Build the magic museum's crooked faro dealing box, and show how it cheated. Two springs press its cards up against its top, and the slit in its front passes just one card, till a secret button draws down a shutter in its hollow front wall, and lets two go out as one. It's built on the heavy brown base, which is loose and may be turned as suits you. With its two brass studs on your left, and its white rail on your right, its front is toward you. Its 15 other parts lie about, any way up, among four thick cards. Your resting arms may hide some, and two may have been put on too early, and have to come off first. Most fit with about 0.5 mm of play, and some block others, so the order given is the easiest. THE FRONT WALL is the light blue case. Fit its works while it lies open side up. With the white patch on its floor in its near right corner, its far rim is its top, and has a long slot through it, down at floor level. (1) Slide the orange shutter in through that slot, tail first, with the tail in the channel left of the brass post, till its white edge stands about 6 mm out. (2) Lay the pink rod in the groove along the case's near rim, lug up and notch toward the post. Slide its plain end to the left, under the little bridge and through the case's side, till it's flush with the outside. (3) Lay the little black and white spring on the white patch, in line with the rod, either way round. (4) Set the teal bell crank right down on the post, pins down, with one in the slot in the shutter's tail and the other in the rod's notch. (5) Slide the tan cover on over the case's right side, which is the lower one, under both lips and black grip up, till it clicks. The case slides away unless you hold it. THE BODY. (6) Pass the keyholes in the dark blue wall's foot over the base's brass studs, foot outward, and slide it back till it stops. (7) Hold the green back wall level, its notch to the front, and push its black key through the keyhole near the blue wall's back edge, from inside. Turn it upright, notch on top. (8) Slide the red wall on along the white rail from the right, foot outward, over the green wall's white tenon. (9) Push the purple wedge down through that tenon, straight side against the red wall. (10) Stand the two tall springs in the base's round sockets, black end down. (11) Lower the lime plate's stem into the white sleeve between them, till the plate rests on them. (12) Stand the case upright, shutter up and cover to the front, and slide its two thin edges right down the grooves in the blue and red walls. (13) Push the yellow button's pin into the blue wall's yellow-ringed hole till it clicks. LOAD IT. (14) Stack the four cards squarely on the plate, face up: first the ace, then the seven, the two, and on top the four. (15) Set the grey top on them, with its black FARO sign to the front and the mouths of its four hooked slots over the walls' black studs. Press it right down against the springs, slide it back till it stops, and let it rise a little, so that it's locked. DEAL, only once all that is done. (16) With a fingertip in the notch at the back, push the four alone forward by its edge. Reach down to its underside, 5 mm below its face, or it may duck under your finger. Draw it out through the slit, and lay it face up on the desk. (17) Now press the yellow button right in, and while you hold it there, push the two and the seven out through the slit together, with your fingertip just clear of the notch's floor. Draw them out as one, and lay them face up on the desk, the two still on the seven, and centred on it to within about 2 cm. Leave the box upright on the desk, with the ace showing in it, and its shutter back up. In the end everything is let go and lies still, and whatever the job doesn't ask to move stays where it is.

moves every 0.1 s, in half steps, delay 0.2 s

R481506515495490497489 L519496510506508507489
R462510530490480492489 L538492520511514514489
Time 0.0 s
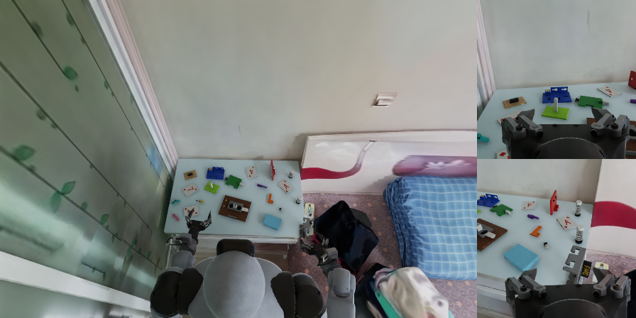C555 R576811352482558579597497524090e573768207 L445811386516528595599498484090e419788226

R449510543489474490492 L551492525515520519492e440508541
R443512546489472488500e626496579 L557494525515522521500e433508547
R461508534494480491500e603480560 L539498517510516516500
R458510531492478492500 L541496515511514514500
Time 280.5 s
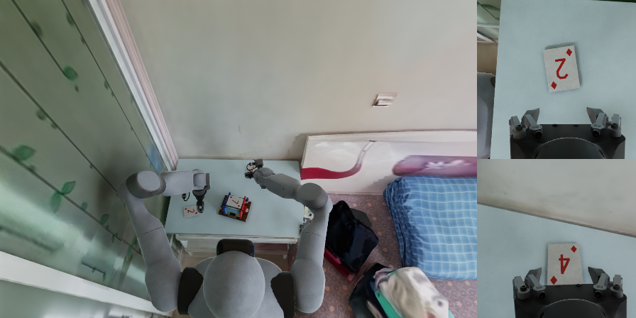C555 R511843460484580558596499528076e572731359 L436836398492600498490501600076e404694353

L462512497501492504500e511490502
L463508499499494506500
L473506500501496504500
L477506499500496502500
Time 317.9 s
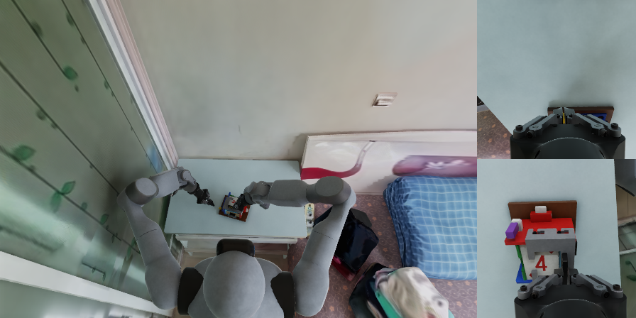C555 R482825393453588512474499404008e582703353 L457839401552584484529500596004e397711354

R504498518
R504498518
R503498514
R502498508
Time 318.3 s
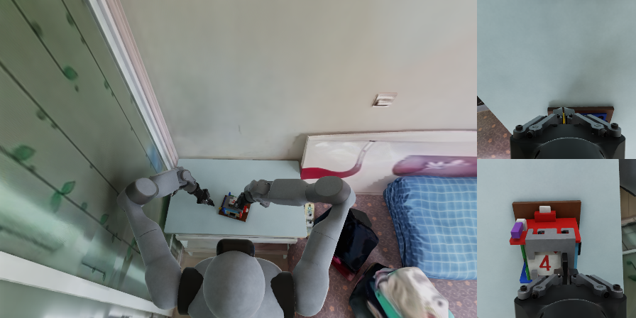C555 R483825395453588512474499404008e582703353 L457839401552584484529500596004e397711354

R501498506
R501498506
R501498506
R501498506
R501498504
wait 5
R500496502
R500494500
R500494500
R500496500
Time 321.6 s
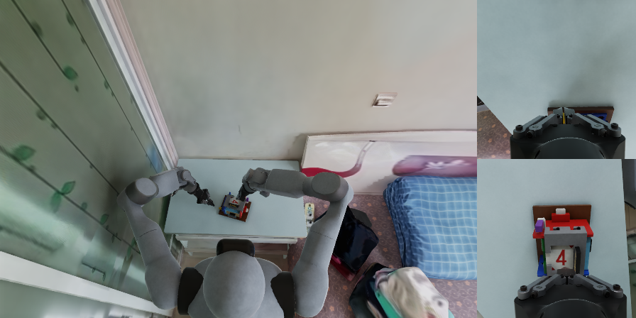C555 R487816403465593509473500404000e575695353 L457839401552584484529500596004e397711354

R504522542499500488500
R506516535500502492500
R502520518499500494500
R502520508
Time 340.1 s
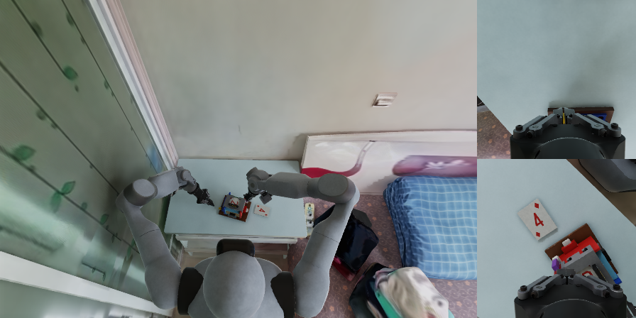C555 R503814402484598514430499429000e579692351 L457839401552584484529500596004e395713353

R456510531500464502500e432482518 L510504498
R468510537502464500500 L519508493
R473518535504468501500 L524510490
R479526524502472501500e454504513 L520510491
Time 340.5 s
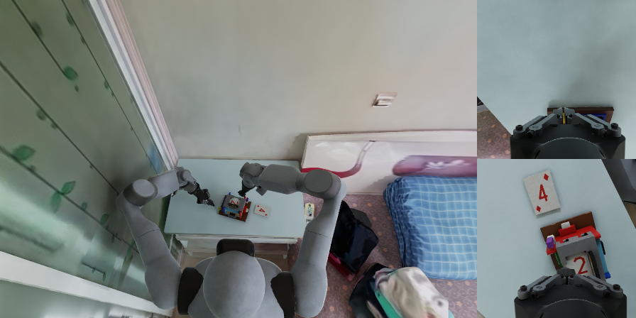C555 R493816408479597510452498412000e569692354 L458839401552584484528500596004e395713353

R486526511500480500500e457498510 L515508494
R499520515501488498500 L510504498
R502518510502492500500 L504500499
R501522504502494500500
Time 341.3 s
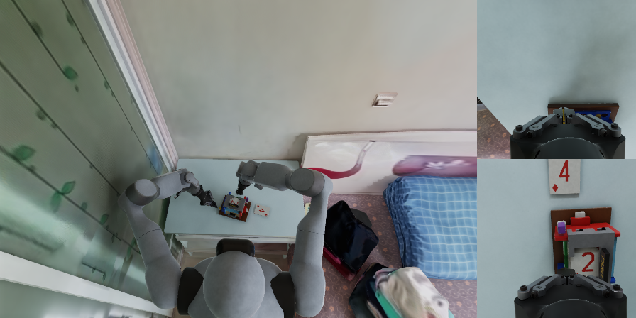C555 R488823411476597507471499404000e560695358 L461841400552584484529501596004e397714354

R500514502
R502510501
R502504501
hold
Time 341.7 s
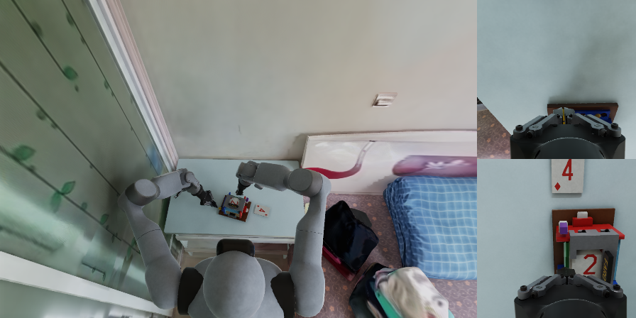C555 R488825411476597506473499404000e559696358 L461841400552584484529500596004e396714354

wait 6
R500506500 L504500499
R500510500 L506500499
R500510498 L508500498
R500510500 L508500500
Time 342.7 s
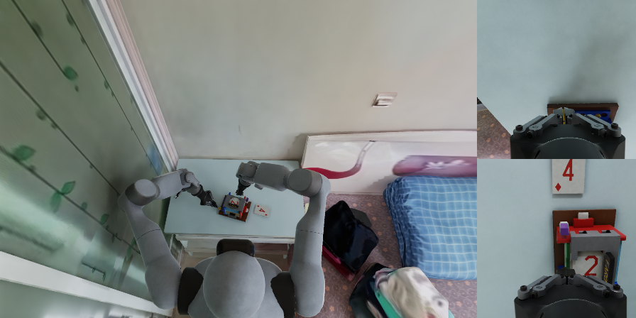C555 R488827411476597506473499404000e559697358 L461841400552584484528500596004e396714354

R500512500 L510500500
R500510500e511516504 L508500500
R498506500e513514501 L510500498
R498504500 L510500498
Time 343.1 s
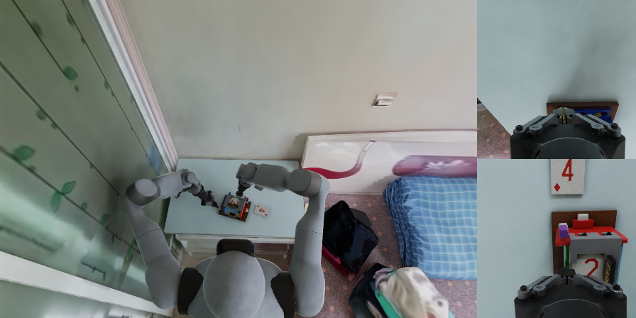C555 R488829411476597506474499404000e559699359 L463841400552584484529500596004e397714354

L512498497
R502502501 L512498497
L514498497
L514496497
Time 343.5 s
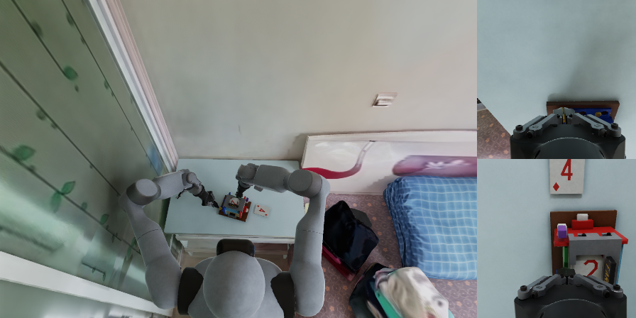C555 R488830411476597506473499404000e560700359 L464841399551584484528500596004e397714354

L512496497
L508496500
L508496500
L508496500
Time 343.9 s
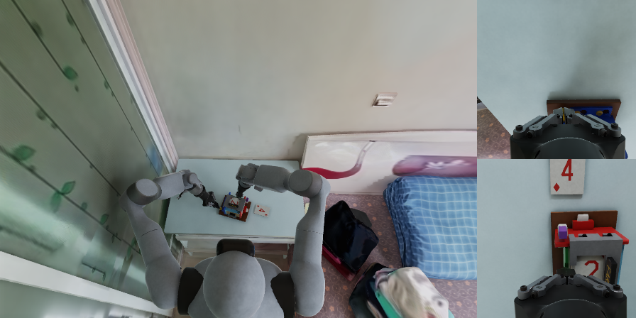C555 R488830411476597506473499404000e560700359 L464841399551584484528501596004e397714354

L508496500
L508496500
L506496501
L506496501
R499502496 L508496500
R499502494 L508496500
R498502490 L506496501
R495502489 L506496501
R495500487 L506496501
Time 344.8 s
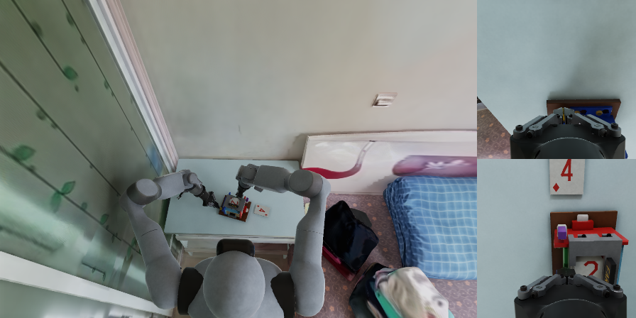C555 R488830410476597506473500404000e561700359 L464841399551584484528501596003e398714354

R497500486 L506496501
R496500484 L506496501
R495500481 L506496501
R493500479 L506496501
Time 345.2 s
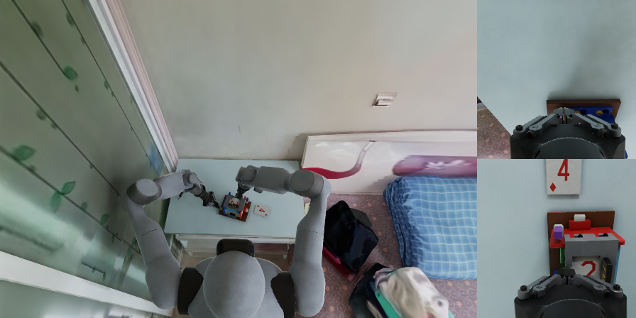C555 R487830409476597508473501404000e561700359 L464841399551584484528501596003e398714354

R496500482 L506496501
R496500484 L506496501
R496500484 L506496499
R496500482 L506496499
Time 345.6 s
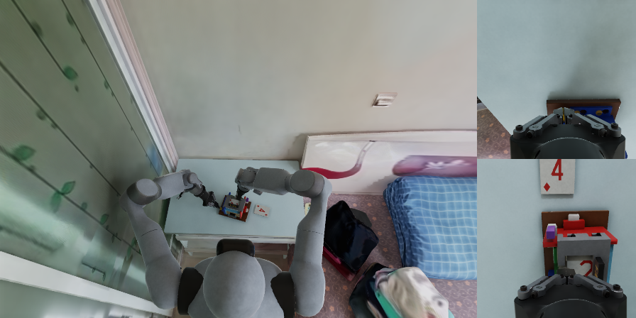C555 R486830406476597507473500404000e562700359 L464841399551584484528501596003e398714354

R498500482 L506496501
R496500482 L506496501
R496500484 L506496499
R496500484 L506496499
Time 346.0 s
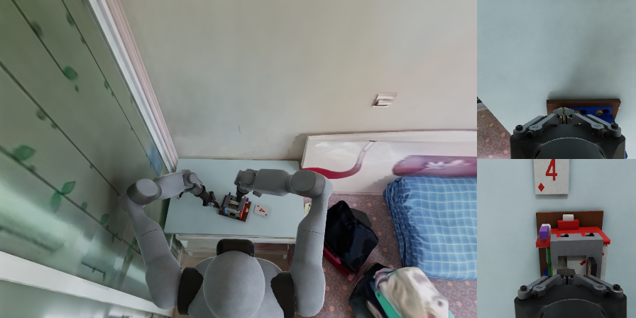C555 R485830403476597507473500404000e562699359 L464841399551584484528501596003e398714354

R496500484 L506496501
R496498484 L506496501
R498498482 L506496499
R498500484 L506496499
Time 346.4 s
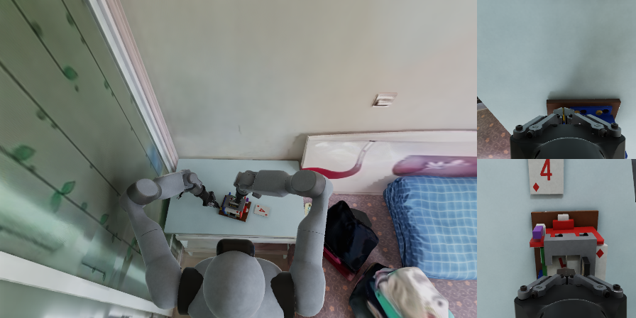C555 R485830401476597507473500404000e562699358 L464841399551584484528501596003e398714354

R497500488 L506496501
R499500494 L506498501
R499500496 L506498499
R499500496 L506496499
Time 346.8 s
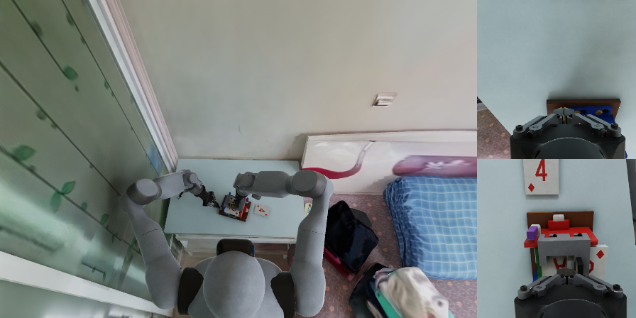C555 R484830400476597507473500404000e563699358 L464841399551584484528501596003e398714354

R499500496 L506496499
R499500496 L506498499
L506498499
L506496499
R502486501 L506496499
R503474505 L506498499
R502456508502510500500 L506498499
R502444508502518500500 L506496499
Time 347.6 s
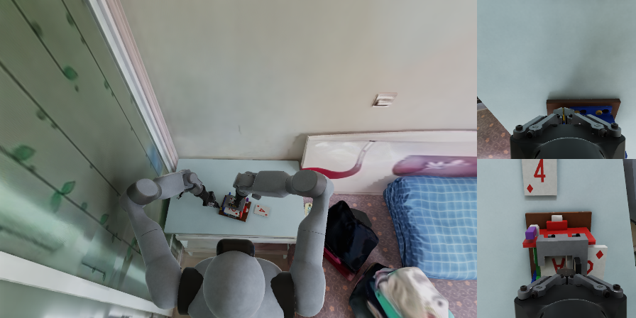C555 R485828399476597505474499404000e563697358 L464841399551584484528501596003e398714354

R499450502500526498540 L506496499
R499464502499536496540e485464489 L506498499
R497476497500536498540e477464491 L506498499
R499480496503534495540 L506496499
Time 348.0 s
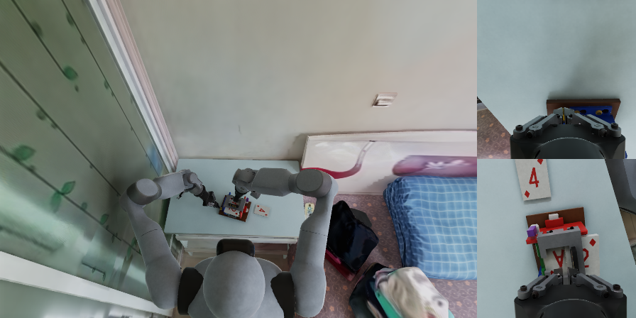C555 R485819399479597509454498411029e564692356 L464841399551584484528501596003e398714354

R500488490501536496540 L506496499
R490488486501536498536 L506498499
R492490485501536498521 L506498499
R491492481502536500508 L506496499
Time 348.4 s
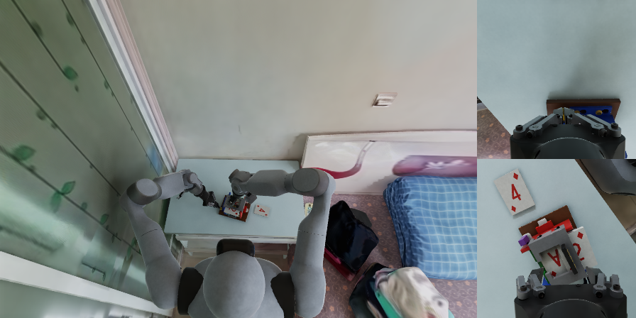C555 R484816397485598514431500428081e560687355 L464841399551584484528501596003e398714354

R491496481502536500500e499510504 L506496499
R493498479501536498500e506522509 L506498499
R491504478502536500500 L506498499
R491506480502536500500 L506498499
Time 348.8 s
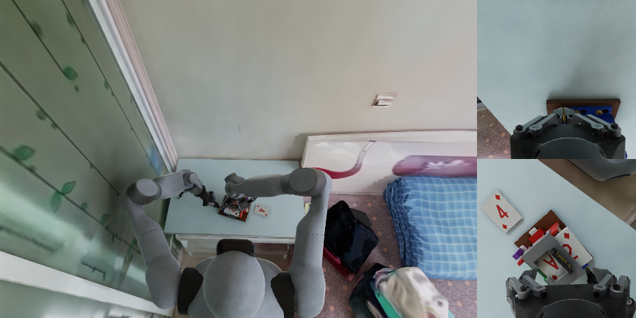C555 R483815393491598518414501450089e557687355 L464841399551584484528501596003e398714354

R493510481502536500500e506540515 L506496499
R494512485504536501500e513554520 L506496499
R491516481501538504500 L506498499
R492516485502536501500 L506498499
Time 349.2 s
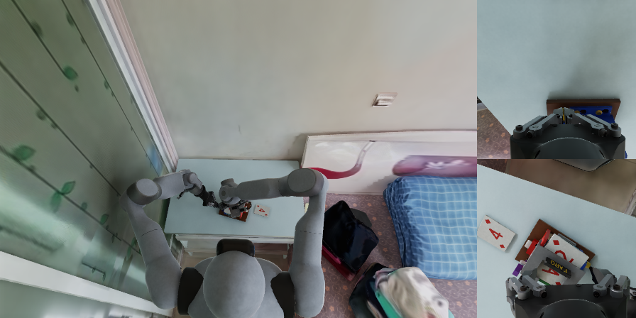C555 R482817390496597523403502475089e556693357 L464841399551584484528501596003e398714354

R496518491504536499500e497552515 L506496499
R498520490504536501500e502564516 L506496499
R495514495501522504500 L506498499
R500512498500518502500 L506498499
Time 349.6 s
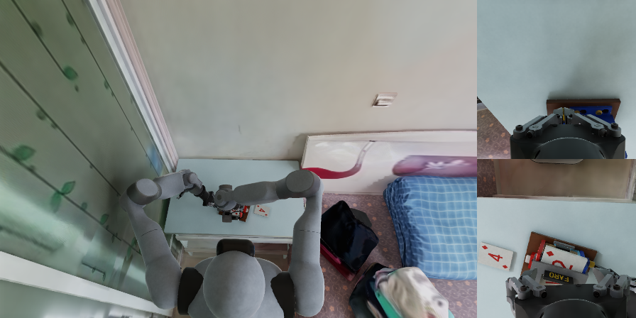C555 R481820387502597526400502502089e556700360 L464841399551584484528501596003e398714354

R502512501502522500500 L506498499
R500514498502522500500e496538507 L506498499
R498510500502516501500e501538506 L506496499
R500512500502516501500 L506496499
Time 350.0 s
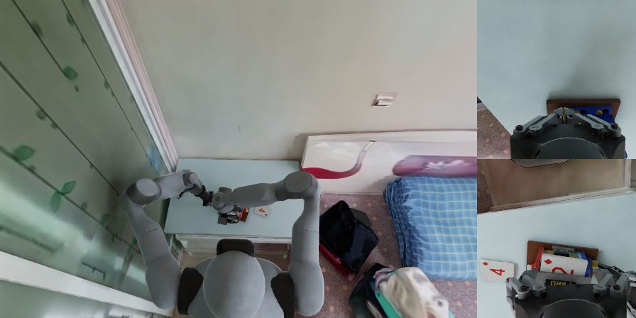C555 R481823386505596526401501516089e555706361 L464841399551584484528501596003e398714354

R503510503504518499500 L506498499
R500512500502518500500 L506498499
R500508500500510500500 L506498499
R500504502 L506496499
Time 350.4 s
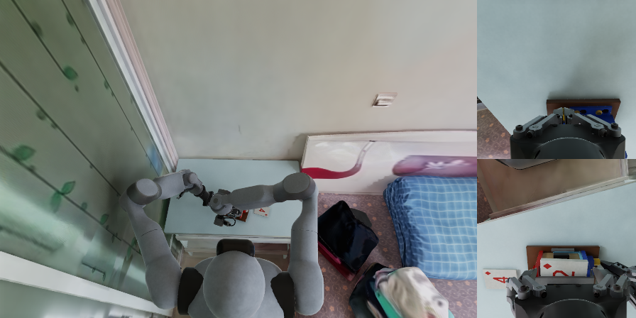C555 R481825386508596527404500527089e554711362 L464841399551584484528501596003e398714354

L506496499
L506498499
L506498499
L506498499
L506498499
L506496499
R500504500 L506496499
R502510500502500501500 L506498499
R502510501 L506498499
R504512499 L506498499
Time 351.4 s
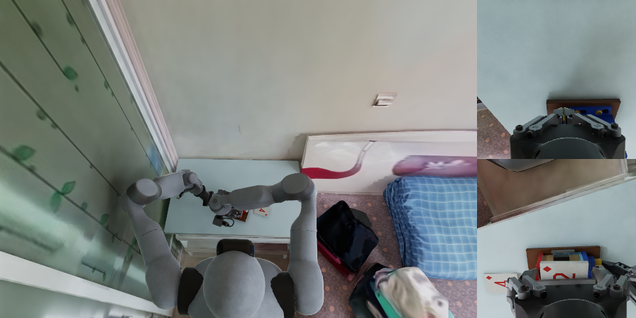C555 R481826386508596528404499529089e553712362 L464841399551584484528501596003e398714354

R503512503502502500500 L506496499
R503512503e509522502 L506496499
R501512504e509524502 L506498499
R502512501 L506498499
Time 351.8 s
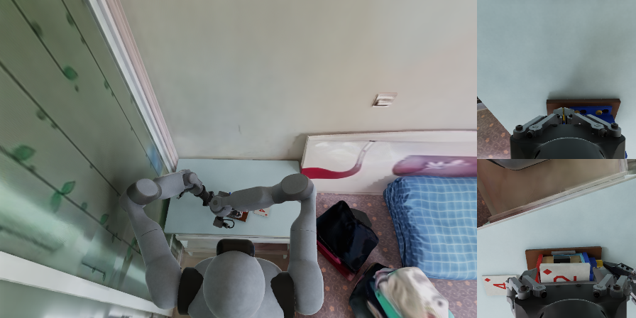C555 R481828386508595529404500529089e553714363 L464841399551584484528501596003e398714354

R503508505 L506498499
R503510505 L506496499
R503510505 L506496499
R503506503500500500479 L506498499
